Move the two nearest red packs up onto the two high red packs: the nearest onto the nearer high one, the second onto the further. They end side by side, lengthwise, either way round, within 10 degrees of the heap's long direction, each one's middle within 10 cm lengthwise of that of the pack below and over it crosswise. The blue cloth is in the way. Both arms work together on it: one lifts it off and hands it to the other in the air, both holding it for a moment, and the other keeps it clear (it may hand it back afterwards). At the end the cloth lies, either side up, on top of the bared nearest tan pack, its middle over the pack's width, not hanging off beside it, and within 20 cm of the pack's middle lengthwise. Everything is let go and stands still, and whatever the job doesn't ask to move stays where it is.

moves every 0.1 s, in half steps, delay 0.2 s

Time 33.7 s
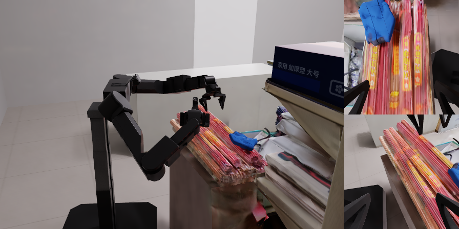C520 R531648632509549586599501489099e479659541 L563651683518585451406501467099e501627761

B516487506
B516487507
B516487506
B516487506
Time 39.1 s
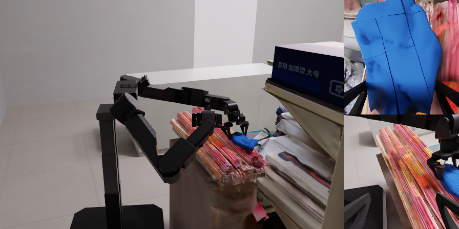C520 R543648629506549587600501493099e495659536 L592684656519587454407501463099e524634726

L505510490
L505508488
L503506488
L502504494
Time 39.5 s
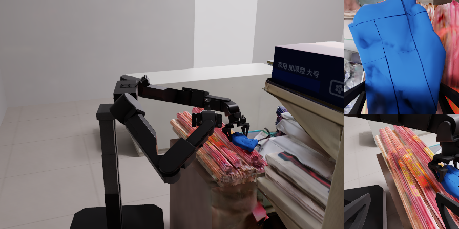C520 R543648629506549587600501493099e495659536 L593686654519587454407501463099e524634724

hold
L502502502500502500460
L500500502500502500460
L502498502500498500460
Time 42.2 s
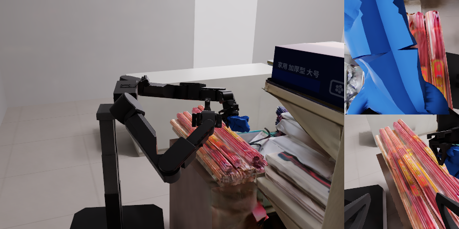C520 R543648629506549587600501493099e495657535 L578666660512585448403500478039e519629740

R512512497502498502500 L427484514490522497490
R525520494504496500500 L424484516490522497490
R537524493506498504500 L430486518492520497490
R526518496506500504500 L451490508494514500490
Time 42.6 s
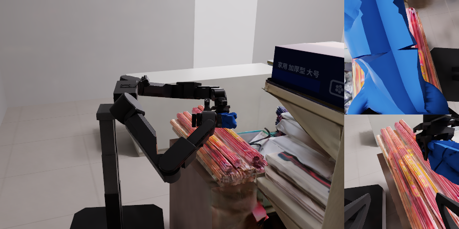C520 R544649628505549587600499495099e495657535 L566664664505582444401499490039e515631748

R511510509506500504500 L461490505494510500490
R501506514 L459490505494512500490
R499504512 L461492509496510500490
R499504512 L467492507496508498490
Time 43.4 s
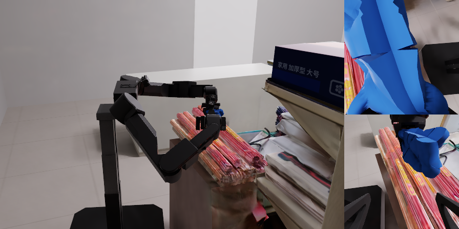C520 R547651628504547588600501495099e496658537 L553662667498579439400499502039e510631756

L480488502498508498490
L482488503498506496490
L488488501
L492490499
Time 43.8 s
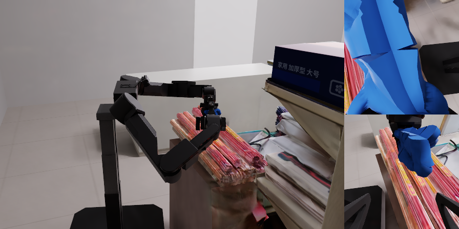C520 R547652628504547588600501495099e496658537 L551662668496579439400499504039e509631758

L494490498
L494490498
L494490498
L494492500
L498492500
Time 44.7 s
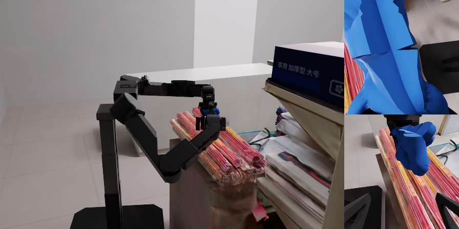C520 R547652628504547588600501495099e498658538 L550661668497579439400500505039e508630758

hold
R516486519500490500500
R533470539500478500500
R539458543502480498500
R541466545500484498500
R534480547500480502500e563448545
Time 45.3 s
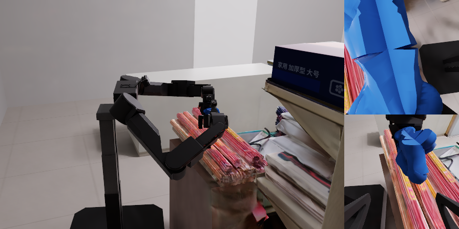C520 R552647634493547588600500507099e506654545 L550661668497580439400500505039e508630758

R529484542500486502500e550448532
R516498531
R500514528
R491522539
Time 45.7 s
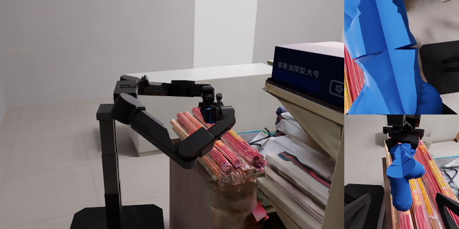C520 R557645642487547587599500515099e515650551 L550661669497580439400500505039e508630759

R490514525
R490508519
R491508517
R486510521e503500506
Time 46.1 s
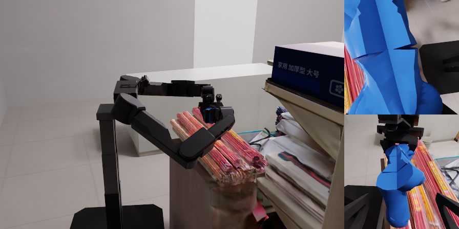C520 R557649647487547587599502514099e516652554 L550661669497579439400500505039e508630759

R486508519e503500506
R491508513
R491504515
R488506519
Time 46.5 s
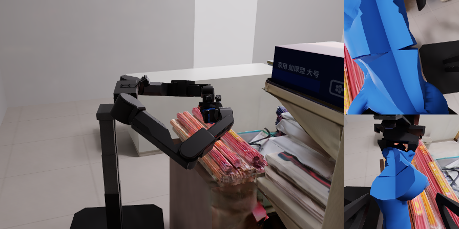C520 R556650650487547587599502514099e516653556 L550661669497579439400500505039e508630759

R489506517
R489504509500496500460
R492502505500496500460
R492500501500498498460
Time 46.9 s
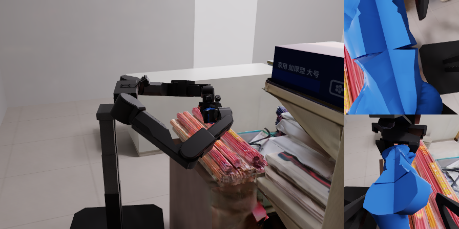C520 R556651652487547587599502514074e517653557 L550661669497579439400500505039e508630759

R494500501500498500460
R494500501500498500460
R496498502500498500465
R496498502500498498468
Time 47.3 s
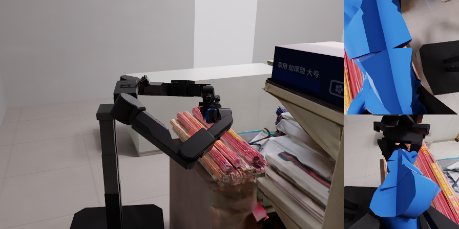C520 R555651652486547587599502515033e517653557 L550661669497580440400500504039e508630759

R498498502500498498468
R498498502500500500468
R498500502
hold
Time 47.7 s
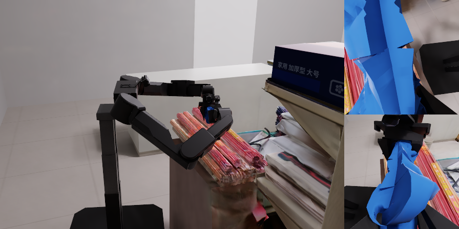C520 R555652652486547587599502515033e517653557 L550661669497580440400500505039e508630759

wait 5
L498502498
hold
L498502496
L498502496
hold
L498502496
L498502496
L498502496500500500532
L498502496500500500532
L498502496500502500527
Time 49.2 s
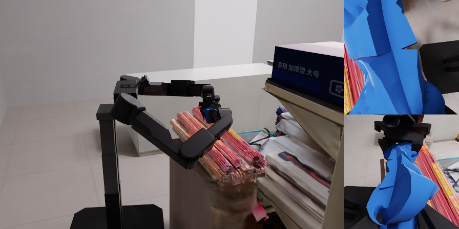C520 R555651653486547587599502515032e517653557 L550661670497580440400500504042e508630759

L500504498500502500507
hold
L502504502
hold
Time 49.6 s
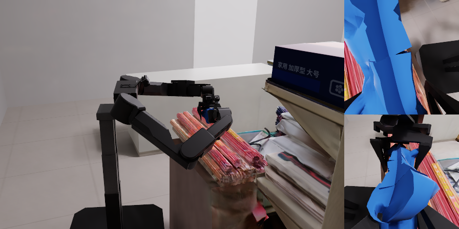C520 R555651653486547587599502515032e517653557 L550661669497579439400500506068e508630759

R500492476 L504486528
R498482456 L506470553
R503478444 L514464571502494498500
R504478426494508498490 L522490578510482499500
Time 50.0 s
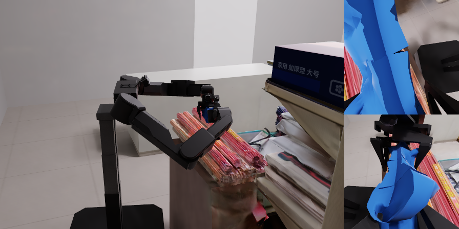C520 R553649650484545588598503517031e515652554 L548658673494579439400499509068e506629761

R498474424492510497490 L518520570514476501500
R497480438492508495490 L506526551512484501500
R495480437492510495490 L499540540514486503494e480486520
R490476433492512497490 L501556536518480503494e485490517
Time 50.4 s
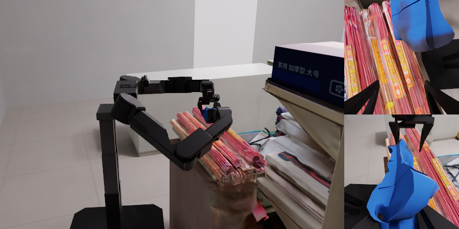C520 R552646639488549586599502513031e511648546 L552658683502582443400499496068e502626766

R492480433492512497490e461458444 L497548534518484502500
R501484460496506496490e479466466 L497538530514486501500
R503494486 L499548530516484503500
R502500496 L495550532514486503500
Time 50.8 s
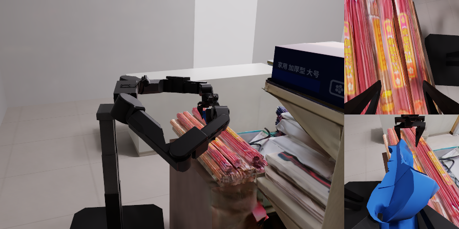C520 R551643629493552585600501507031e506643539 L553667688507588453401499483063e499625768

R504500494 L492538523508492503500
R502498496 L490532519508492505493
R504498496 L496530520510490503493e494494505
R502498496 L492534519508494503500e494494505
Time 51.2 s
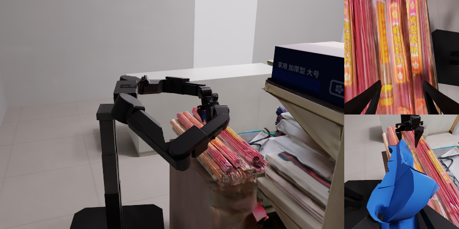C520 R551643629493553585600501508031e505642538 L554674692510591460403500474058e499626769

R504498496 L494526522508494503500
L500514520506494500500
L499514518506494500500
Re498488496 L497518518506494500500
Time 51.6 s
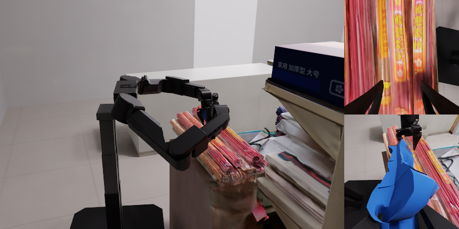C520 R551643629493552585600501508031e505641538 L554678694510593464404499470056e498626769

Re498488496 L497518518506496500500
R503502492 L497516516504496500500
R503504492 L495512514
R502502496 L493512511e496494504
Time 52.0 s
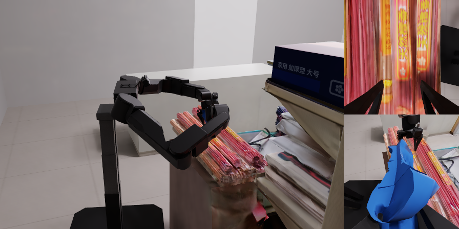C520 R550643629492553585600501508031e506640538 L555679695512594467405501468056e498626769

L493512509e496494504
L495508512
L499498510
L499498510
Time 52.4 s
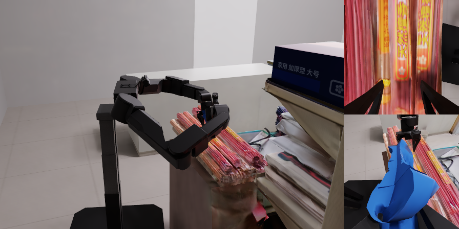C520 R550642629493552585600501508031e505640537 L554681695511594467405500468056e498626769

L500496506
hold
hold
hold
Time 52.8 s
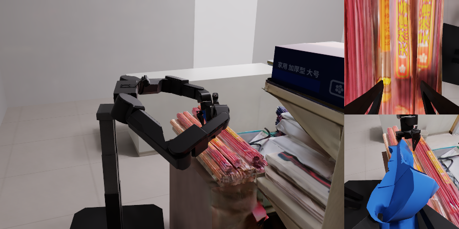C520 R550643629493552585600501508031e505640537 L554681696511594468405500468056e498626770

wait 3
L507526491
L511548483
L507548485
L499554484501500506500
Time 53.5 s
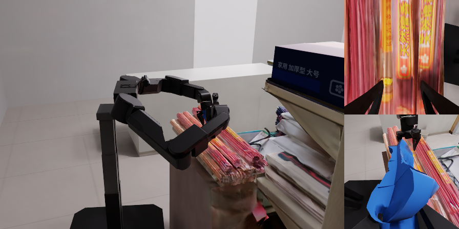C520 R550643629493552585600501508031e505640537 L555683695514594468405503468056e499627769

L503552492
L501546492
L497542494
L498538496
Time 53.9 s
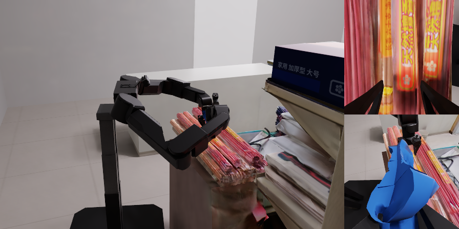C520 R550643629493552585600501508031e505640537 L556689694513594468405502468056e500629767

L496536496
L496530496
L496528496
L496530496
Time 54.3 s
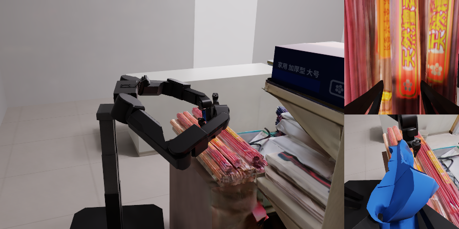C520 R550643629493552585600501508031e505640537 L556692694513594468406502467056e501631767

L494534496
L494534496
L496528496
L496522496
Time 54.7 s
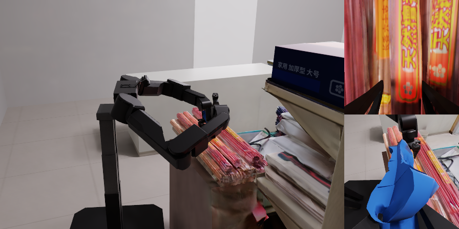C520 R550643629493552585600501508031e505640537 L556694694513594468406502467056e501631767

L496520496
L496518496
L496518496500502504460
L496514496500502504460
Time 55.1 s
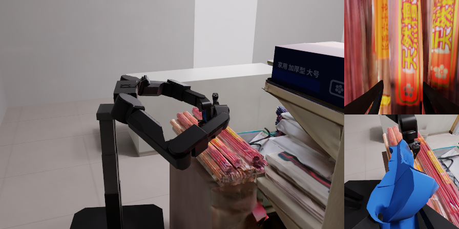C520 R550643629493552585600501508031e505640537 L556695694513594468406502467056e501632766

L502508500500498502460
L500506500500498502460
L500508500500498502460
L500508500
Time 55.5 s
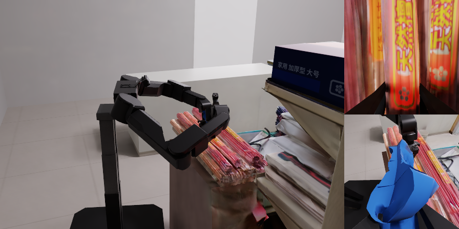C520 R550643629493552585600501508031e505640537 L556696693512594468405501469041e501633766

L500508500
L500508500
L500508500
L500508500
L500508500
L500508500
L500508500
L500470500
L500434500
L504402498
L512376495497502490490
L539382509495502488490
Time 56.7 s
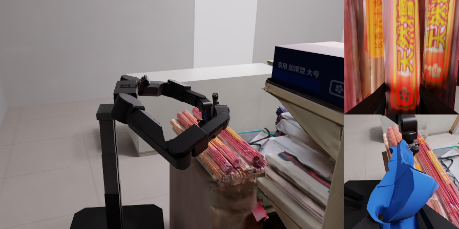C520 R550643629493552585600501508030e505640537 L553692694506595471406496467041e501630766

L559396519495502490490
L580432533497496494490
L588456533497496492490
L586468529497496494490
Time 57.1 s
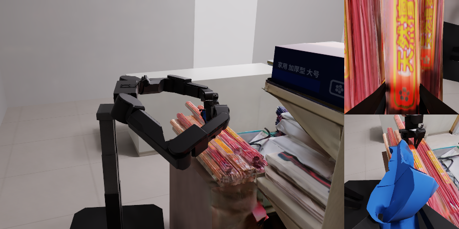C520 R550643629493552585600501508030e505640537 L560678698507595470405498470041e503623765

L582466531497496494490
L578464531497494494490
L568464526497494492490
L557466519497496492490e520472474
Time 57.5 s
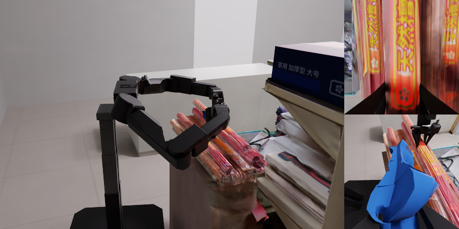C520 R551643629493552585600501508030e505640537 L573678704507595470405497470041e507622760

L545464512497498494490e516470477
L535472511
L526480504497498494490
L520486504
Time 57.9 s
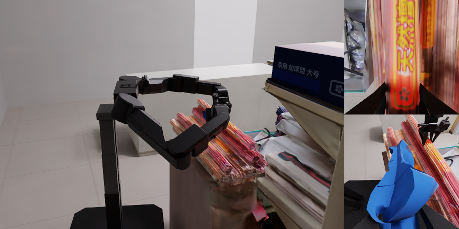C520 R551643629493552585600501508030e505640537 L580678707508595469405498469041e511620755

L516490501
L516494499
L512496499
L512498499
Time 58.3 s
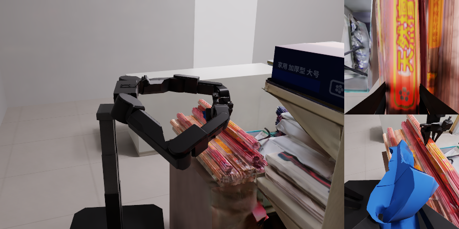C520 R551643629493552585600501508030e505640537 L582679708510595469405499469041e512620754

L510492499
L508486497
L506486495
L506486495
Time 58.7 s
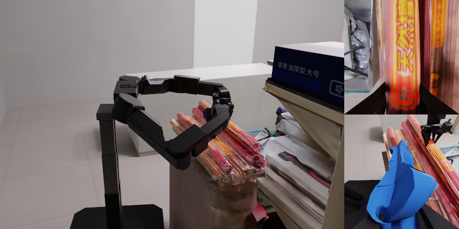C520 R551643629493552585600501508030e505640537 L583680709509595469405499469041e512621753

L506486495
L506486495
L504486494
L504488494
L502490496
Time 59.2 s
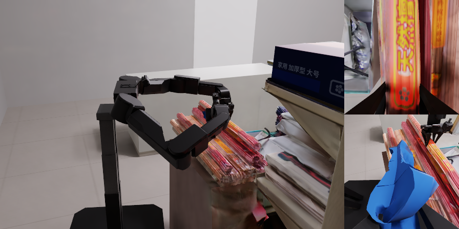C520 R551643629493552585600501508030e505640537 L583680708510594469405499468041e513621753

L502490496
L502492498
L502494500
L502494500
hold
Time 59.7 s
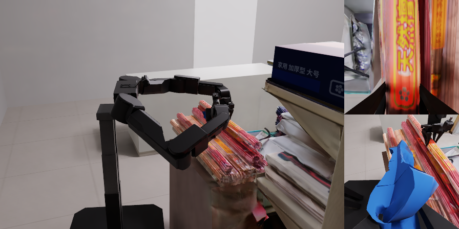C520 R551643629493552585600501508030e505640537 L584679708510594468405500468041e513621753

hold
hold
hold
hold
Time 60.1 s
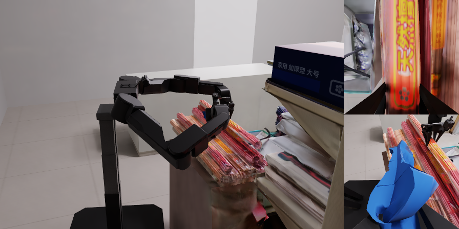C520 R551643629493552585600501508030e505640537 L584678708511594468405500468041e513620753

L500508500
L500514500
L498520500502498502490
L496526500
L496526500
L494524501
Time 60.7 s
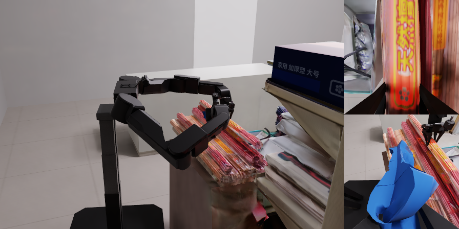C520 R551643629493552585600501508030e505640537 L585679708512594469405501468041e513620752

L494524501500500504514
L494522503500498504510
L494524503500498504509
L490526505
